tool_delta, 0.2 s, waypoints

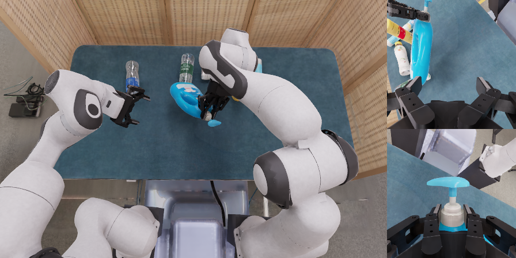R 67 931 366, -25 76 -59, -86 -46 -22, 33. L -176 856 353, 55 83 10, -45 40 -80, 85. Camera 1156, 1 95 31, 100 -1 0

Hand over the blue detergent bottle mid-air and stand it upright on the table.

R502546498483507520467 L489474524505510509500
